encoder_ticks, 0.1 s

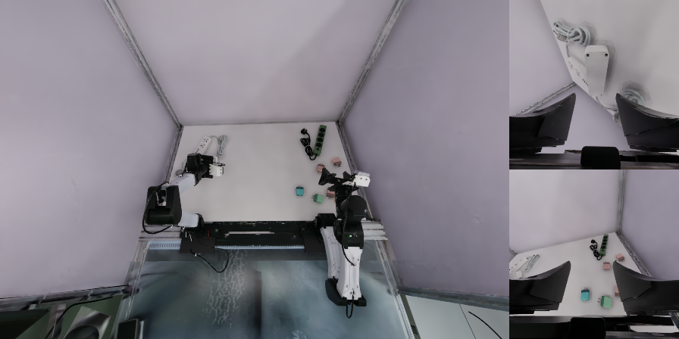R joints -1 1 34 -30 6 10, 171 -323 301, 99 -13 8, -11 -98 -18, 83. L joints 0 81 34 4 7 97, 371 323 87, 73 -13 -67, -67 11 -74, 76. Camera -190 -9 958, 50 3 -86, 0 -100 -4
2037,2059,2435,1712,2119,2162,83,2051,2968,2431,2092,2128,3152,76

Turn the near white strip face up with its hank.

2037,2059,2435,1712,2119,2162,83,2048,3005,2433,2127,2125,3149,76
